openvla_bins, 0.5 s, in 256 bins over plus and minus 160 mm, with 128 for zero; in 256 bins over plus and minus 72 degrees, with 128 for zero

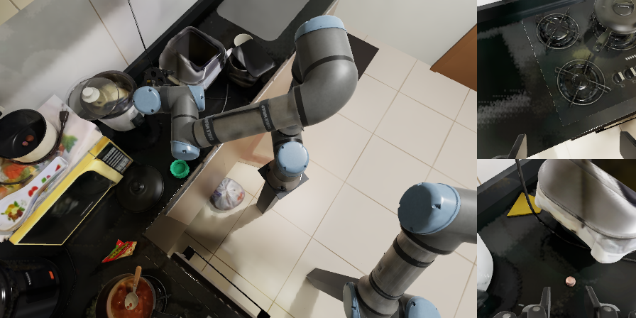R -277 -241 993, -8 -26 96, 99 -12 4, 35. L 262 646 481, -41 51 76, -56 -80 23, 88. Camera 1072, 0 -33 -94

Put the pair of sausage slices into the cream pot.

127 140 202 128 128 128 105 128 128 128 128 128 128 255
